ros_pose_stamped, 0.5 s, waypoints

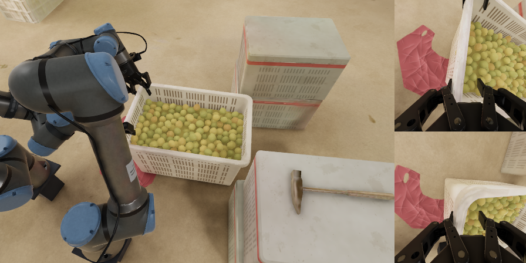R 533 44 280, -1 -47 -88, 52 -76 40, 57. L 330 -50 284, 50 -10 -86, 52 -76 39, 57. Camera 42 -585 1073, 48 32 -82, 56 -83 0
right_pose: {position: {x: 0.5332, y: 0.0436, z: 0.2797}, orientation: {x: 0.935, y: 0.261, z: -0.068, w: 0.231}}
right_gripper: {position: 0.0566}
left_pose: {position: {x: 0.3298, y: -0.0495, z: 0.2839}, orientation: {x: 0.911, y: 0.319, z: 0.225, w: 0.136}}
left_gripper: {position: 0.0567}

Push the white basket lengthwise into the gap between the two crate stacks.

right_pose: {position: {x: 0.5372, y: 0.0359, z: 0.2868}, orientation: {x: 0.936, y: 0.257, z: -0.062, w: 0.231}}
right_gripper: {position: 0.0564}
left_pose: {position: {x: 0.3334, y: -0.0549, z: 0.2922}, orientation: {x: 0.909, y: 0.322, z: 0.228, w: 0.137}}
left_gripper: {position: 0.0562}
